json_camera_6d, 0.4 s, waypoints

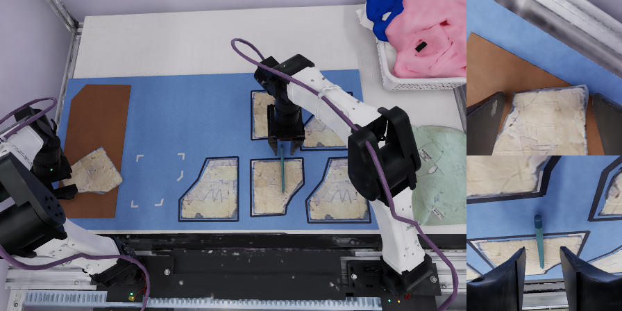R 131 -18 861, 7 45 89, 100 0 -8, 34. L -455 70 884, -39 56 73, -51 -79 34, 88. Camera 849, -7 -33 -94
{"right": {"position": [0.131, -0.018, 0.861], "rotation": [0.032, -0.891, 0.453, 0.997, -0.003, -0.077], "gripper": 0.034}, "left": {"position": [-0.455, 0.070, 0.884], "rotation": [-0.771, 0.238, -0.591, -0.505, -0.793, 0.339], "gripper": 0.088}}

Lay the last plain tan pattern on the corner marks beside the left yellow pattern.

{"right": {"position": [0.131, -0.018, 0.861], "rotation": [0.029, -0.892, 0.450, 0.997, -0.007, -0.077], "gripper": 0.034}, "left": {"position": [-0.452, 0.074, 0.891], "rotation": [-0.774, 0.244, -0.584, -0.505, -0.795, 0.337], "gripper": 0.075}}
